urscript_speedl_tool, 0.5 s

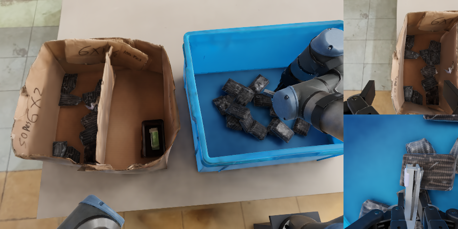R 412 763 399, 1 100 5, -40 5 -92, 19. L -360 411 225, -6 88 47, 100 2 9, 88. Camera 836, 4 92 38, 100 -4 0

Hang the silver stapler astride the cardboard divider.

speedl(in_tool([0.070, -0.112, 0.026, 0.01, -0.28, 0.81]), a=5) # right
rq_move(254) # right
speedl(in_tool([0.000, 0.000, 0.000, 0.00, 0.00, 0.00]), a=5) # left
rq_move(0) # left
